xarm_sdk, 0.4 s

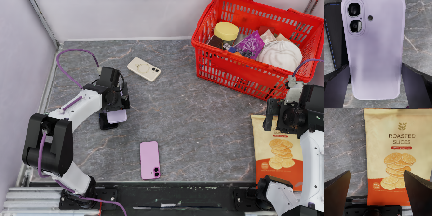R 216 -345 165, 56 -1 -83, -9 -99 -5, 82. L 343 233 66, 48 5 -87, 15 -99 2, 75. Camera -163 13 957, 49 3 -87, 1 -100 -3
right.set_servo_cartesian([216.1, -345.3, 165.5, -176.3, -33.9, -7.2])
right.set_gripper_position(845)
left.set_servo_cartesian([343.0, 232.9, 66.2, 178.6, -29.0, 9.4])
left.set_gripper_position(775)

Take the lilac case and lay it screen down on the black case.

right.set_servo_cartesian([223.1, -354.6, 164.8, -179.3, -34.5, -5.3])
right.set_gripper_position(850)
left.set_servo_cartesian([342.0, 235.8, 66.1, 179.1, -28.8, 9.6])
left.set_gripper_position(599)
